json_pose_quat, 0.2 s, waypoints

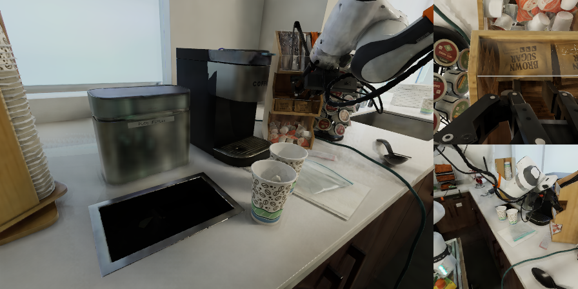R 691 -194 185, 50 -38 -78, 63 78 3, 30. Camera 257 490 321, 73 -54 -41, -57 -82 5
{"arm": {"position": [0.691, -0.194, 0.185], "rotation": [0.320, 0.320, 0.886, -0.098], "gripper": 0.030}}

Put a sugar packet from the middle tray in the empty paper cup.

{"arm": {"position": [0.669, -0.185, 0.188], "rotation": [0.275, 0.328, 0.898, -0.101]}}
